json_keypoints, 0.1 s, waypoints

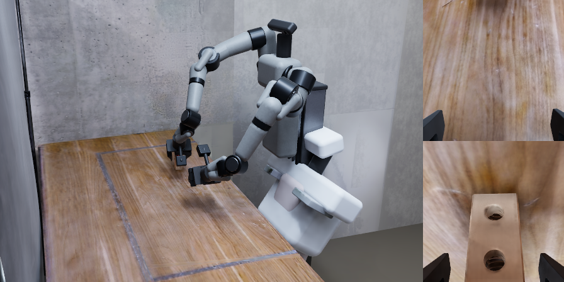R 396 -142 50, -9 -48 -87, 98 -19 0, 56. L 406 159 84, 8 -85 -53, -100 -6 -6, 69. Camera 927 1693 824, -33 -88 -34, -94 35 0
{"right": {"points": [406.9, -83.5, 154.6, 358.6, -134.4, 50.1, 433.3, -148.7, 50.2]}, "left": {"points": [396.1, 260.6, 147.4, 361.3, 156.4, 81.6, 450.3, 161.6, 86.8]}}

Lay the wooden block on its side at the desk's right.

{"right": {"points": [406.5, -77.8, 155.2, 374.0, -134.0, 51.7, 419.9, -141.1, 51.6]}, "left": {"points": [396.5, 260.5, 146.6, 361.3, 156.6, 80.4, 451.1, 161.3, 86.5]}}
